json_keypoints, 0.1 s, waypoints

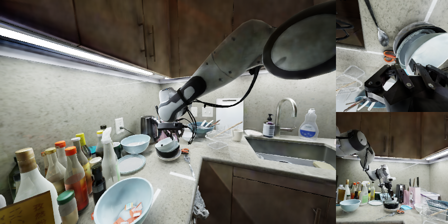R 768 -29 281, 13 -28 -95, 80 60 -7, 33. Camera 260 403 572, 79 -59 -15, -60 -80 -5
{"arm": {"points": [752.4, 4.5, 395.2, 747.0, -44.7, 282.7, 789.2, -13.0, 279.3]}}

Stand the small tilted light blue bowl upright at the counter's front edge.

{"arm": {"points": [757.9, 3.9, 392.7, 754.2, -42.9, 279.1, 796.4, -10.5, 276.9]}}
